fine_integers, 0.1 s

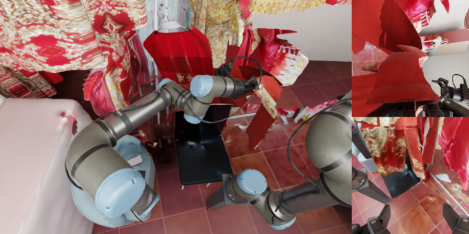R 296 -667 1251, 21 55 -81, 94 -35 0, 88. L 329 -280 1311, 37 -84 -40, 3 -41 91, 13. Camera -191 47 1896, 52 1 -85, 4 -100 1
29562,-66655,125150,-22149,-15308,-7250,8755,32940,-28021,131091,19757,2760,3570,1293

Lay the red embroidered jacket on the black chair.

29347,-70019,123684,-21635,-15490,-7382,8725,29608,-27505,134115,19807,3851,2521,47
